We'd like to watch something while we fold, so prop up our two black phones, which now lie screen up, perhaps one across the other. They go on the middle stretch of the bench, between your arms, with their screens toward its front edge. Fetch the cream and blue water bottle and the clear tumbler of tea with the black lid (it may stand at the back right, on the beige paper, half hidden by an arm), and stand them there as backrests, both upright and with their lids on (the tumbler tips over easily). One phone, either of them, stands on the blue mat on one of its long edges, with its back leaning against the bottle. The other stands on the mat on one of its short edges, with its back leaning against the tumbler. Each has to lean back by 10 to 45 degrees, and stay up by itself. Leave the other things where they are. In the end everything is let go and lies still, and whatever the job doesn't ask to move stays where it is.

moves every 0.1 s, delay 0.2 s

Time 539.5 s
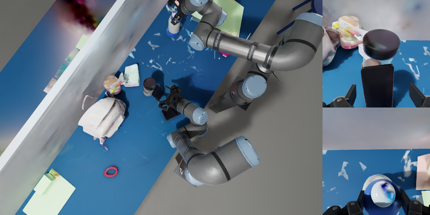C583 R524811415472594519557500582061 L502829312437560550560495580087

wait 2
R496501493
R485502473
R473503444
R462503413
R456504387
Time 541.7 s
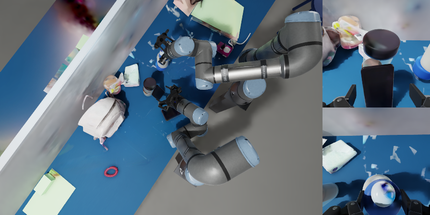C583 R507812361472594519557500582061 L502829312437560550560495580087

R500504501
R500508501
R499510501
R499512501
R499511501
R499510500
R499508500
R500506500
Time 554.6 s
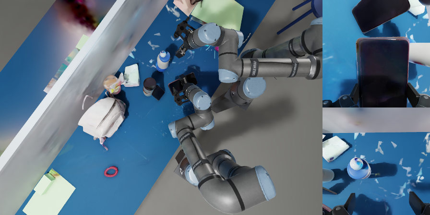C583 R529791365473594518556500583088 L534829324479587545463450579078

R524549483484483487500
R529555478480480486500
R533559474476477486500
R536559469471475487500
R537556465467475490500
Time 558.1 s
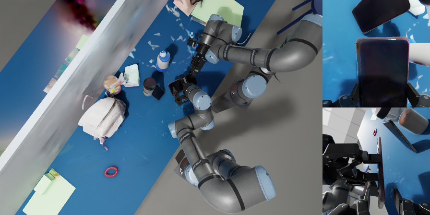C583 R546823334462535414478587545042 L534829324479587545463450579078

R497504490
R497503491
R497503492
R498503493
R498503493
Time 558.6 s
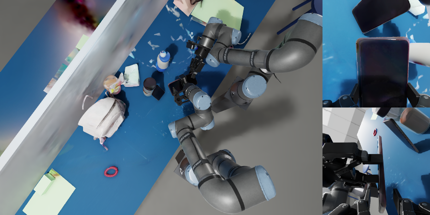C583 R545824332462535414478587545042 L534829324479587545463450579078

R498502494
R499502495500499500494
R499502495500499500494
R499502496500500500494
R499502496
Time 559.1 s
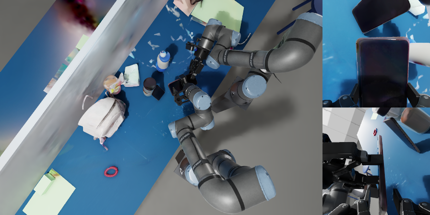C583 R544825330462535414478587545042 L534829324479587545463450579078

R499502496
R499502496
R499502496
R499502495
R499502495
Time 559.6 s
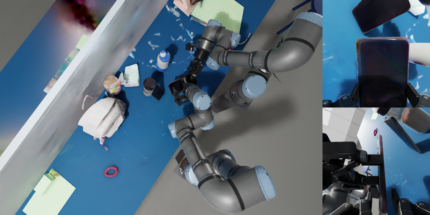C583 R544825329462534414478587545036 L534829324479587545463450579078

R499501496
R499501496
R499501497
R500501498
R500501499501499500464
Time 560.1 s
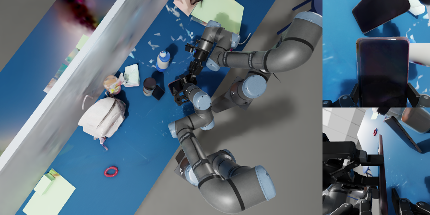C583 R543825328462534414478587545036 L534829324479587545463450579078

R501500499501499500464
R501500500501499500464
hold
R500499501500500500478
R500499501500500500490
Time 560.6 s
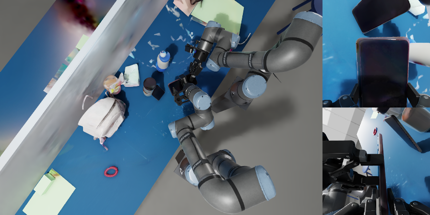C583 R544826328462535414478587545010 L534829324479587545463450579078

R500499501500500500490
R500499500500500500490
R500500500
L500501499500500501514
L500501499500500501510
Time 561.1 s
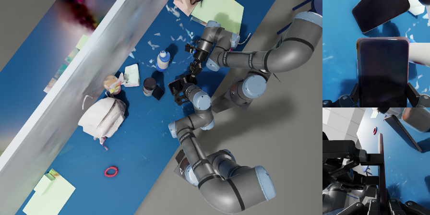C583 R544826328463535414478586545010 L534829324479587545463450578078

L500500499500500501510
L500500498500500500510
L503490493500500500506
L506480489
L502466478
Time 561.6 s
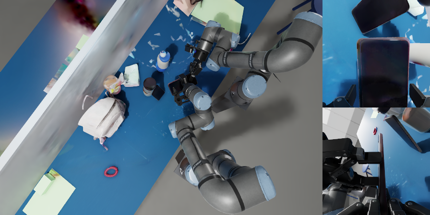C583 R544825328463535414478586545010 L534828324478586545464450578088

L497456469
L492448461
L487444457
L486442454
L485441453
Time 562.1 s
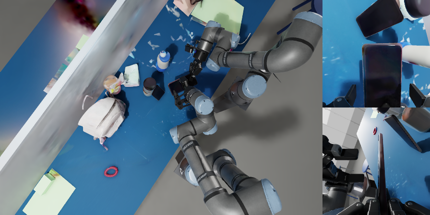C583 R544826328463535414478587545010 L532815315478586545463450578088

L489455464
L493469475
L496482486
L498491493
L499496497
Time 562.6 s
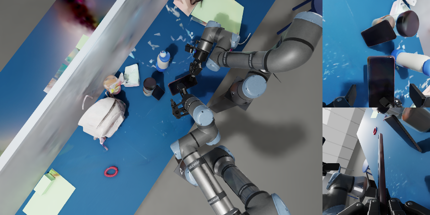C583 R544826328463535414478587545010 L529803305478586545463450578088

hold
L500502502
L500503503
L500503503
L501503503
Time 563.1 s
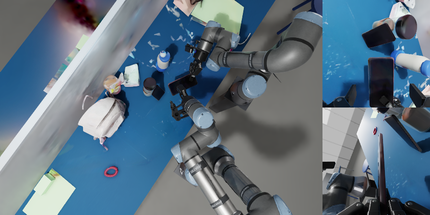C583 R544826328463535414478587545010 L529801304478586545463450578088

L501502502
L501502501
hold
hold
hold
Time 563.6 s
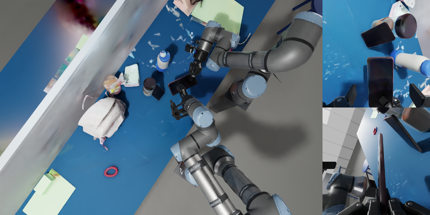C583 R544826328463535414478587545010 L529802304478586546463450578088

hold
R498501502501500501490
R493506508505497504490
R486513517511494509490
R479522527517489514490
R472531538522484518490
R467538547527479522490
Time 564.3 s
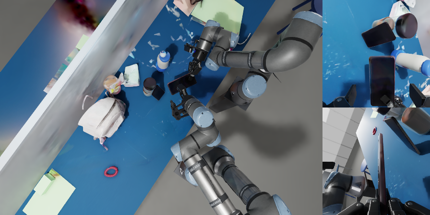C583 R542827330463538415472583549010 L529802304478586545463450578088

R465543554529476524490
R465545558530473524490
R466545559529472523490
R470543556526473521490
R475537549522476517490
